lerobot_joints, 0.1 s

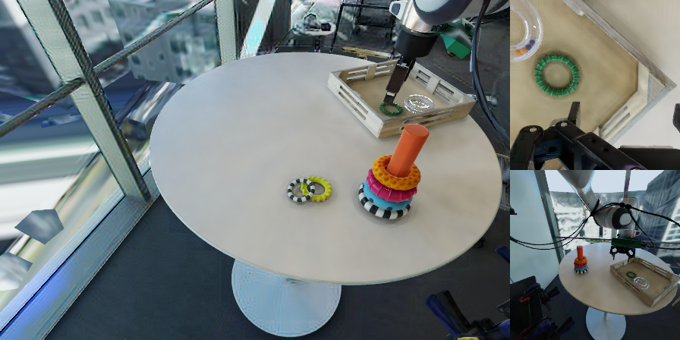R joints -14 38 6 -94 -4 133 -35, 687 -102 98, 2 0 -100, -50 87 0, 88. Camera 281 510 499, 61 -32 -72, -47 -88 -1
{"j1.pos": -13.9, "j2.pos": 38.2, "j3.pos": 6.2, "j4.pos": -93.8, "j5.pos": -4.1, "j6.pos": 133.2, "j7.pos": -35.1, "grip.pos": 100}

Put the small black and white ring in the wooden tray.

{"j1.pos": -12.6, "j2.pos": 34.2, "j3.pos": 7.5, "j4.pos": -100.6, "j5.pos": -5.1, "j6.pos": 137.4, "j7.pos": -36.4, "grip.pos": 100}
